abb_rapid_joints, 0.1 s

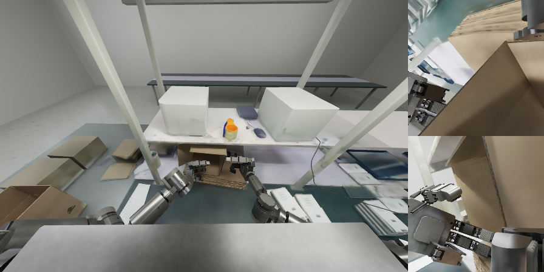R joints -99 87 -144 95 -71 -53 -12, 488 -145 293, 23 96 15, -62 2 78, 123, tips -60 -29 152, -103 -170 146, -78 -189 142, -6 -90 64. L joints -106 -107 -54 68 37 -58 40, 487 -16 210, 28 -95 11, 34 0 -94, 126, tips -62 47 147, -94 191 126, -69 211 123, -11 105 32. Torso joints 45. Base. Camera 56 1 860, 76 0 -65, -1 -100 0
T_ROB_R: MoveAbsJ [-98.8,86.7,-144.3,95.4,-71.3,-53.1,-12.5], vmax, fine, tool0;
T_ROB_R: g_MoveTo 122.6;
T_ROB_R: Set_thumb [-59.8,-29.4,151.6];
T_ROB_R: Set_index [-103.1,-169.9,145.9];
T_ROB_R: Set_middle [-77.6,-188.8,142.4];
T_ROB_R: Set_ring [-5.5,-90.2,64.5];
T_ROB_L: MoveAbsJ [-105.6,-107.5,-53.7,68.2,37.5,-58.0,39.7], vmax, fine, tool0;
T_ROB_L: g_MoveTo 125.8;
T_ROB_L: Set_thumb [-62.0,47.2,146.7];
T_ROB_L: Set_index [-94.1,190.6,126.3];
T_ROB_L: Set_middle [-68.8,211.3,122.9];
T_ROB_L: Set_ring [-11.1,104.9,32.3];
Set_torso [44.7];
Set_base [0.0,0.0,0.0];

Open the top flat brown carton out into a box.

T_ROB_R: MoveAbsJ [-98.8,87.1,-144.4,95.0,-71.5,-53.1,-12.5], vmax, fine, tool0;
T_ROB_R: g_MoveTo 124.0;
T_ROB_R: Set_thumb [-59.8,-29.6,151.5];
T_ROB_R: Set_index [-103.4,-170.3,145.8];
T_ROB_R: Set_middle [-77.3,-188.3,142.5];
T_ROB_R: Set_ring [-5.6,-90.0,63.8];
T_ROB_L: g_MoveTo 128.0;
T_ROB_L: Set_thumb [-61.7,47.0,146.7];
T_ROB_L: Set_index [-94.2,190.9,126.2];
